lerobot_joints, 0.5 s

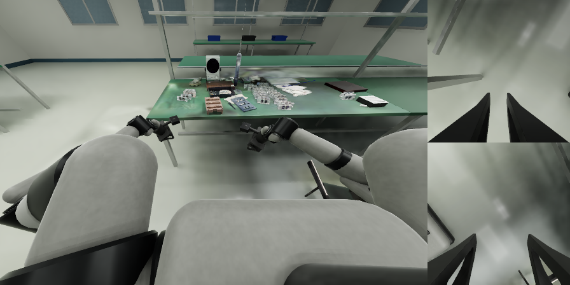R joints -19 51 -32 -134 3 71 -34, 502 -143 11, 40 21 -89, 82 -52 24, 59. L joints -13 59 -11 -112 1 38 -52, 571 303 2, 43 -27 -86, -82 -52 -25, 19. Torso joints 480. Base. Camera 62 59 475, 70 0 -72, 0 -100 0
{"right_j1.pos": -19.2, "right_j2.pos": 51.4, "right_j3.pos": -31.8, "right_j4.pos": -134.3, "right_j5.pos": 3.2, "right_j6.pos": 70.7, "right_j7.pos": -33.7, "right_grip.pos": 65, "left_j1.pos": -12.8, "left_j2.pos": 58.8, "left_j3.pos": -10.8, "left_j4.pos": -112.1, "left_j5.pos": 1.4, "left_j6.pos": 38.1, "left_j7.pos": -51.7, "left_grip.pos": 21, "t1.pos": 480.0, "forward.pos": 0.0, "left.pos": 0.0, "turn_left.pos": 0.0}

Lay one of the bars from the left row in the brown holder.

{"right_j1.pos": -43.8, "right_j2.pos": 53.4, "right_j3.pos": -50.2, "right_j4.pos": -133.7, "right_j5.pos": 3.5, "right_j6.pos": 68.3, "right_j7.pos": -50.4, "right_grip.pos": 67, "left_j1.pos": -23.5, "left_j2.pos": 62.4, "left_j3.pos": -14.6, "left_j4.pos": -105.6, "left_j5.pos": -3.6, "left_j6.pos": 22.3, "left_j7.pos": -72.7, "left_grip.pos": 21, "t1.pos": 480.0, "forward.pos": 0.0, "left.pos": 0.0, "turn_left.pos": 0.0}
